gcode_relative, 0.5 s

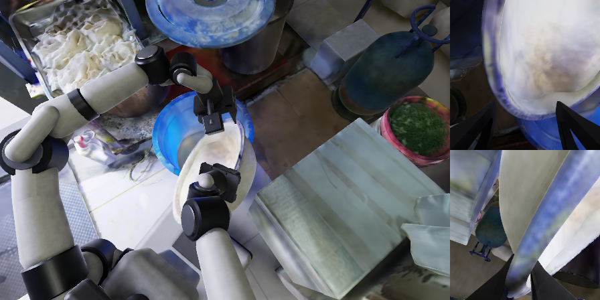R 335 5 738, 58 -18 -79, -15 94 -32, 13. L 437 110 754, -5 -43 -90, -68 68 -29, 56. Camera 216 -51 1324, 26 19 -95, 58 -81 0

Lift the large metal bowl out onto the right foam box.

T1 G91 G1 X21.5 Y-4.4 Z2.9 A-0.3 B0.3 C-2.6 S0.0
T2 G91 G1 X-16.2 Y59.3 Z-32.5 A-8.8 B-8.8 C6.7 S64.4
